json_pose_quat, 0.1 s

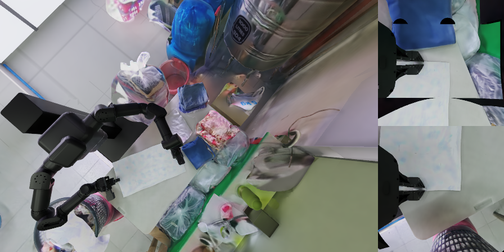R 270 -198 16, 7 -4 -100, -47 -88 0, 9. L 559 290 18, 31 -16 -94, -45 -89 0, 9. Camera 534 429 1438, -6 9 -99, 77 64 1
{"right": {"position": [0.270, -0.198, 0.016], "rotation": [0.010, 0.969, -0.242, 0.041], "gripper": 0.009}, "left": {"position": [0.559, 0.290, 0.018], "rotation": [0.042, 0.957, -0.229, 0.174], "gripper": 0.009}}

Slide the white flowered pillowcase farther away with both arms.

{"right": {"position": [0.267, -0.199, 0.027], "rotation": [0.011, 0.969, -0.242, 0.038], "gripper": 0.000}, "left": {"position": [0.557, 0.292, 0.030], "rotation": [0.041, 0.958, -0.228, 0.171], "gripper": 0.000}}
